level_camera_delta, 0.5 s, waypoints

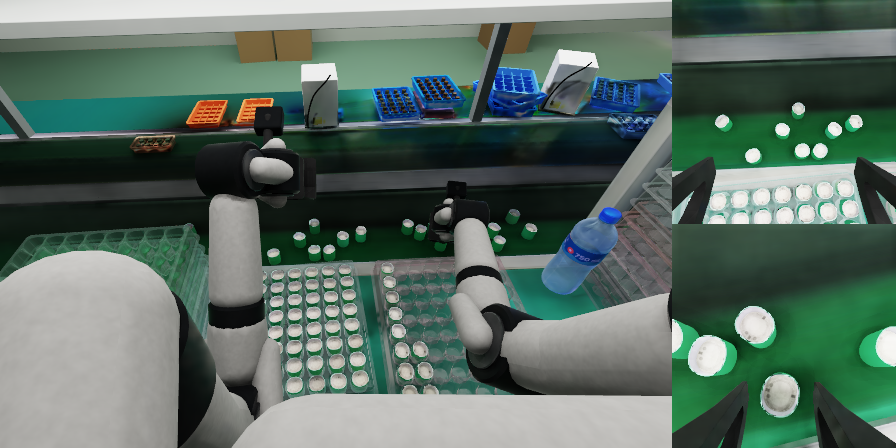R 265 622 575, 12 80 59, 98 0 -20, 41. L -107 377 482, 1 66 75, 100 0 -1, 89. Base. Camera 673, -1 71 70, 100 2 0

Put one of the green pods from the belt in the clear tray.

R497517502500499501501 L500500500 B500500500
